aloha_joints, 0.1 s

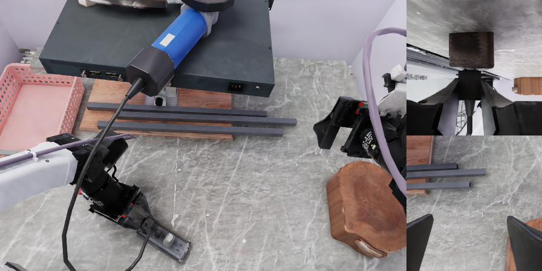R joints -5 54 53 -28 -7 5, 308 -305 238, 88 5 -48, -1 -99 -13, 88. L joints -27 90 48 -51 30 -89, 153 95 58, -27 -43 -86, 88 -48 -4, 26. Camera 2 -3 700, 51 -4 -86, 1 -100 6
[-0.479, 1.578, 0.840, -0.890, 0.521, -1.545, 0.29, -0.082, 0.948, 0.922, -0.482, -0.123, 0.079, 1.00]

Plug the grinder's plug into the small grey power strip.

[-0.475, 1.614, 0.801, -0.865, 0.434, -1.548, 0.00, -0.082, 0.948, 0.922, -0.482, -0.123, 0.079, 1.00]
